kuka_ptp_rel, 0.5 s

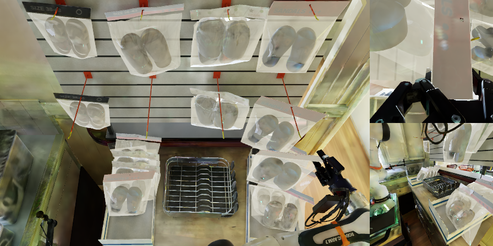R joints -32 17 -41 -84 102 84 -11, 507 -476 607, 92 39 2, -4 4 100, 54. Camera -16 2 1504, 59 2 -80, 3 -100 0

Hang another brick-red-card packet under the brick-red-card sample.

PTP_REL {A1 -0.90, A2 1.20, A3 0.10, A4 1.70, A5 0.62, A6 -0.26, A7 0.58}
GRIP(14.1)
